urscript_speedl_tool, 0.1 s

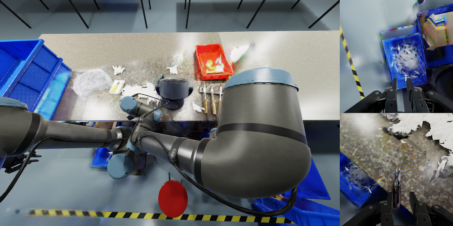R -247 676 260, -19 96 23, 77 0 64, 35. L -844 652 -43, 1 100 0, 24 0 97, 22. Camera 758, -1 93 37, 100 1 0

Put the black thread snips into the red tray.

speedl(in_tool([0.000, 0.000, 0.003, 0.03, 0.00, 0.01]), a=5) # right
rq_move(151) # right
speedl(in_tool([0.000, 0.000, 0.000, 0.00, 0.00, 0.00]), a=5) # left
rq_move(191) # left
